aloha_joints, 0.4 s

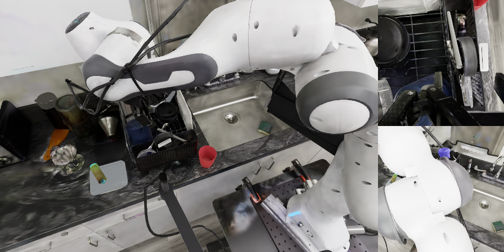R joints 51 26 0 -80 -8 90 -31, 420 455 296, -5 -31 -95, -99 13 1, 64. Camera -45 490 810, 59 -22 -78, -35 -94 0
[0.890, 0.455, 0.001, -1.389, -0.146, 1.569, -0.548, 0.73]

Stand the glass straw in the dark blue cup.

[0.888, 0.422, -0.006, -1.547, -0.164, 1.705, -0.580, 0.27]
